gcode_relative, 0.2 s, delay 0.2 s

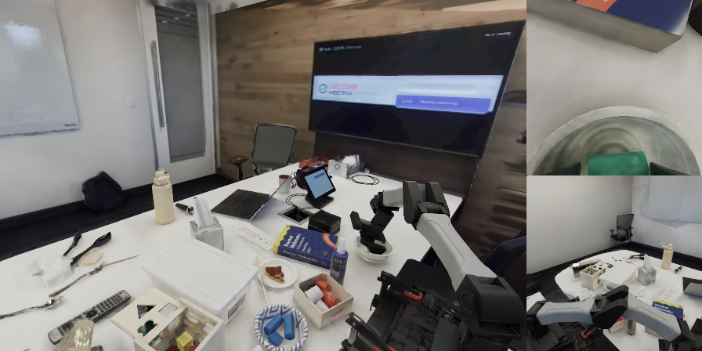R 329 -444 31, 30 6 -95, 54 -83 12, 74. Camera 92 542 669, 62 -71 -34, -75 -66 3

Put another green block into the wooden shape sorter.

G91 G1 X0.4 Y-0.3 Z-0.4
